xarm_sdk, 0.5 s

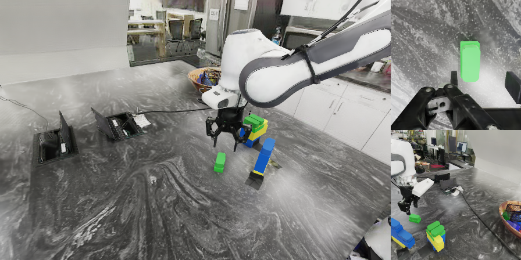R 554 109 93, 0 0 -100, -96 -29 0, 62. Camera 385 574 497, 43 -69 -58, -83 -55 4
arm.set_servo_cartesian([554.0, 109.0, 92.6, -179.9, 0.0, -73.3])
arm.set_gripper_position(600)

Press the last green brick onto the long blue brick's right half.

arm.set_servo_cartesian([559.1, 116.2, 70.4, -179.9, -0.1, -72.1])
arm.set_gripper_position(596)
